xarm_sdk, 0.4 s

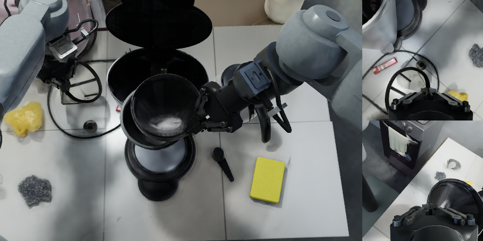R 405 -15 409, -14 56 -82, 81 54 23, 2. L 598 268 166, -16 3 -99, -65 75 13, 3. Camera 121 4 1244, 35 -1 -94, -3 -100 0
right.set_servo_cartesian([404.8, -14.6, 409.0, 164.5, -32.0, 132.0])
right.set_gripper_position(21)
left.set_servo_cartesian([597.7, 267.9, 166.3, 172.7, -5.8, -138.2])
left.set_gripper_position(31)

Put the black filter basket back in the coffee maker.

right.set_servo_cartesian([424.0, 13.9, 364.1, 164.6, -32.0, 131.9])
right.set_gripper_position(0)
left.set_servo_cartesian([597.7, 267.9, 166.3, 172.7, -5.8, -138.3])
left.set_gripper_position(0)
